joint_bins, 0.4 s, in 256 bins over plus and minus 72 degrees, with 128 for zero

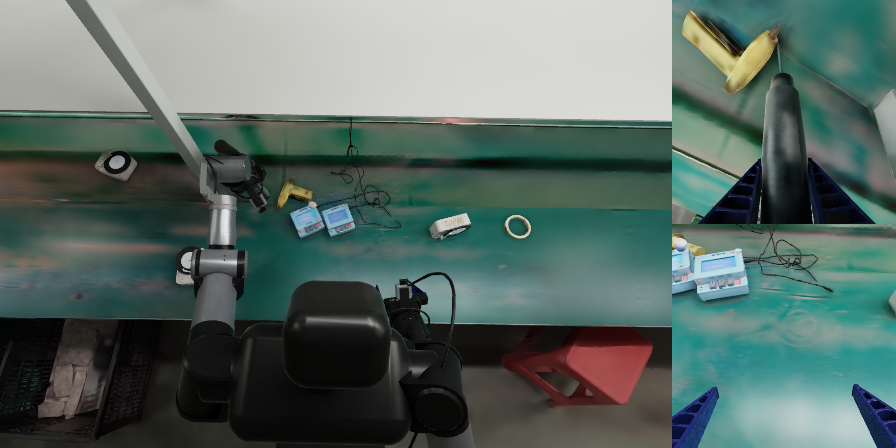R joints 47 -21 14 -144 -7 31 -87, 247 -212 151, 81 14 -57, 16 -99 -2, 103. L joints -63 22 10 -48 17 85 -119, 585 260 180, 27 -8 -96, -46 86 -20, 35. Camera 45 -18 1282, 34 -1 -94, 2 -100 1

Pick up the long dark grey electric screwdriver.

128 128 128 128 128 128 128 255 128 127 125 122 125 132 127 0
